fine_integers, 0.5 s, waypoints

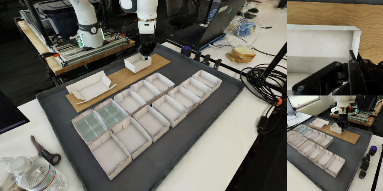R 411 117 50, -1 1 -100, -3 100 1, 2. Camera 919 -362 469, -52 47 -72, 66 75 1
41061,11690,4972,470,-31362,-112,178

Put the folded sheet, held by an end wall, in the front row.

42449,12020,7677,3068,-31236,-11,4
